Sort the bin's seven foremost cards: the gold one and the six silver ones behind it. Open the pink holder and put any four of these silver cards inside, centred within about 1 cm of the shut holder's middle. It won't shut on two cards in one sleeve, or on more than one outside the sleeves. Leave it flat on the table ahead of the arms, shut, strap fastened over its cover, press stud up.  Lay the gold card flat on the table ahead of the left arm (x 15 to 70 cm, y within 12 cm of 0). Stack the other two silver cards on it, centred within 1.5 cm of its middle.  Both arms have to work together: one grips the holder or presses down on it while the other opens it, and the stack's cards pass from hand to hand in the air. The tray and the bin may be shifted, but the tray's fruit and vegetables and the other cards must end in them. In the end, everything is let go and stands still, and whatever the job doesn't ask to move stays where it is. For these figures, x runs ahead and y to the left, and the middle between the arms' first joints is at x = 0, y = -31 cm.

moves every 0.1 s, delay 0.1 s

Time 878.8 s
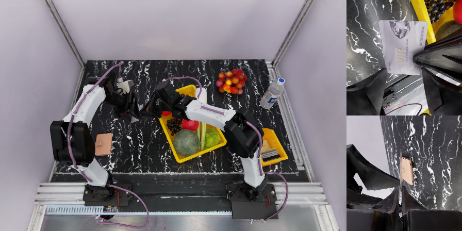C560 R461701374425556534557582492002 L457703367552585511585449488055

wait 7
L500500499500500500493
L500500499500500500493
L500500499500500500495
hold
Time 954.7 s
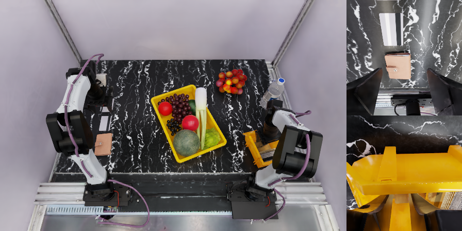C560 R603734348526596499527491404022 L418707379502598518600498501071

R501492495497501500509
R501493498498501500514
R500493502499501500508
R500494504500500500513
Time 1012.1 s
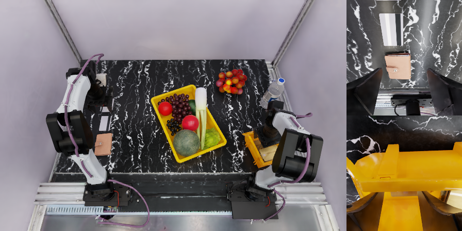C560 R601734349524597504525498403052 L418707379502598518600498501071

R501490496501499500506
R501490496
R501492496
R500492497
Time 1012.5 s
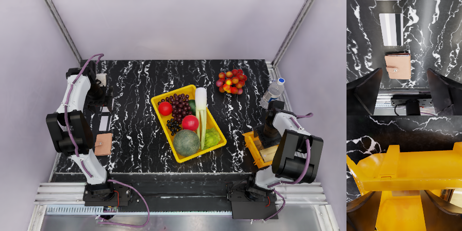C560 R602733350524597505525499403059 L418707379502598518600498501071

R500493497
R500493497
R500493497
R500493497
R500495498
R499497498
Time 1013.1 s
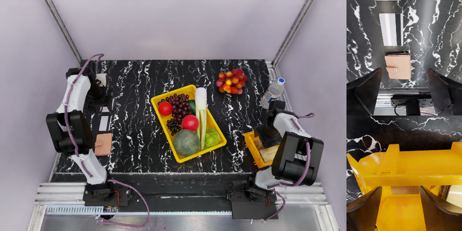C560 R602731349524597506525500403059 L418707379502598518600498501071

hold
hold
hold
hold
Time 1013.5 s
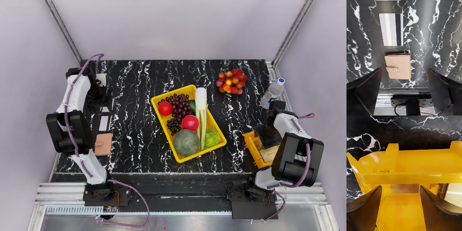C560 R601731349524597506526499403059 L418707379502598518600498501071

hold
hold
R501499502
R501499502
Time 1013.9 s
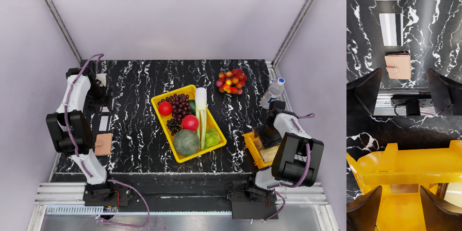C560 R601731348524597505526499403059 L418707379502598518600498501071

R501494503499500499485
R501490505498501499485
R502482504494501498486
R503478503491501497500
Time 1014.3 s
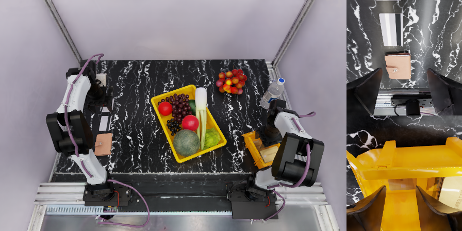C560 R601729348523597503526497403045 L418707379502598518600498501071

R503477498487501496500
R502478492484501495500
R503484484485501495500
R504489478486501495500
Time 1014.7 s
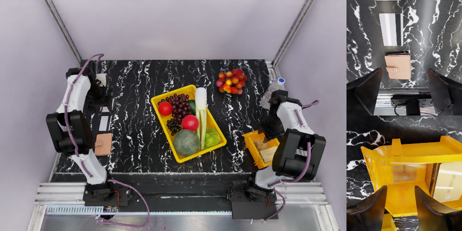C560 R602720350525597495527488404042 L418707379502598518600498501071

R506496472489501495500
R508499470492501496500
R510500472495501496500
R511502469496501496500
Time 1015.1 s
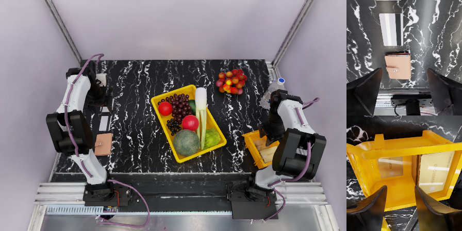C560 R603718344526596487527480406042 L418707379502598518600498501071

R510503471496501496500
R508505475496500497500
R506505483496500497500
R505506488496499497500
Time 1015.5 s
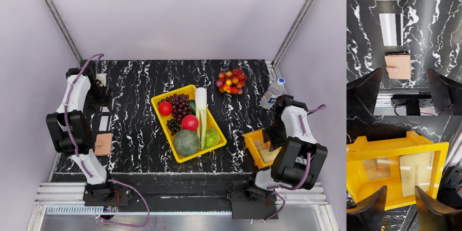C560 R605717338527595486525479405042 L418707379502598518600498501071

R504506492497499497500
R503506493497500497500
R503506493497500497500
R503506494498500497500
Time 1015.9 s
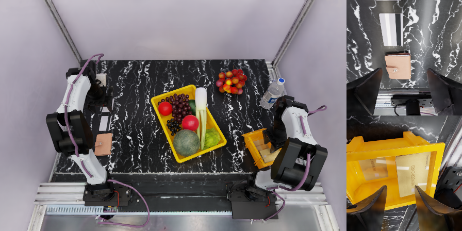C560 R605717337527595485525478406042 L418707379502598518600498501071

R503505495
R503503499
R503500502
R502500504
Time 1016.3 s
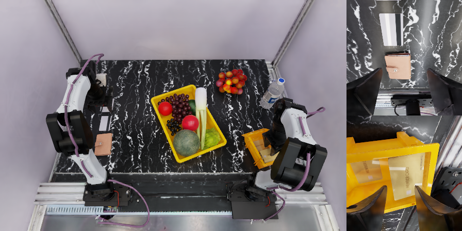C560 R605718334529594482525474407042 L418707379502598518600498501071

R501500503
hold
hold
hold
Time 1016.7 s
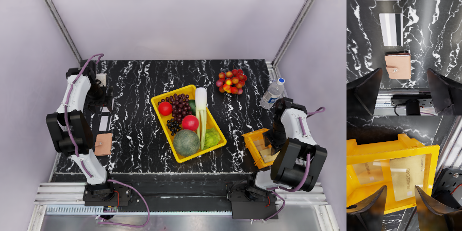C560 R606718335530594483525475406042 L418707379502598518600498501071

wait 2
R499504500
R499507500
R499509501
R499509501
R499508502
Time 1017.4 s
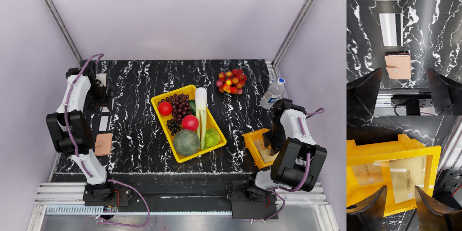C560 R606720335530594483525475406042 L418707379502598518600498501071

R499508502
R499506503
R499504504
R498503504
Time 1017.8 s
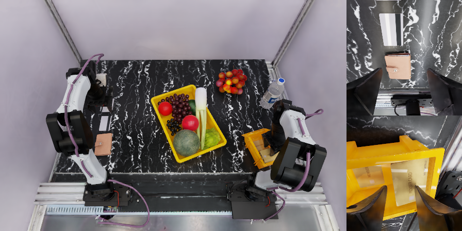C560 R606721335530594484525476406042 L418707379502598518600498501071

R498503504
R498503505
R498502507
R498502508
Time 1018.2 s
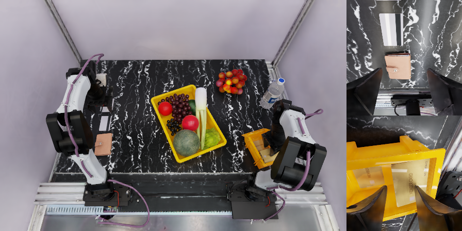C560 R606721335530594483525476406042 L418707379502598518600498501071

R497501509
R497501510
R497501511
R497501511
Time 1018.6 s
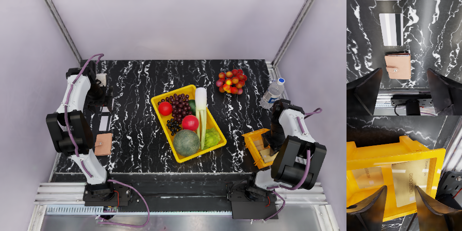C560 R606722335531593482526474407042 L418707379502598518600498501071

R497501511
R497501511502502502500
R497501511502502502500
R497501510502502502500
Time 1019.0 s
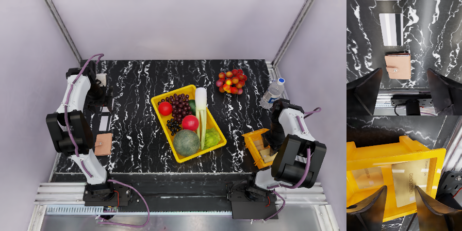C560 R606722335531593481525473407042 L418707379502598518600498501071

R497501509503501502500
R498501508503501502500
R498501506
R498501505
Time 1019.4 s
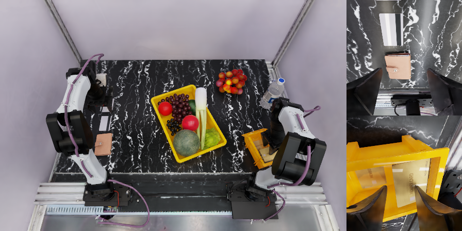C560 R605721337530594481524473407042 L418707379502598518600498501071

R499501503
R500501501
R500501501
hold
R501498500
R501494500502500500500
R501493498
